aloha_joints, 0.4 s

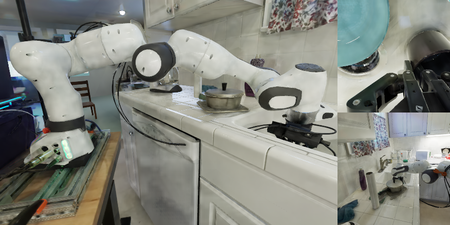R joints -12 78 -1 -39 21 128 -53, 832 -122 -148, 24 22 -94, -53 85 6, 5. Camera 285 -617 198, 13 95 -28, 99 -15 -3
[-0.206, 1.368, -0.012, -0.684, 0.365, 2.231, -0.930, 0.06]

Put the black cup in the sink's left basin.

[-0.205, 1.369, -0.012, -0.682, 0.365, 2.231, -0.930, 0.31]
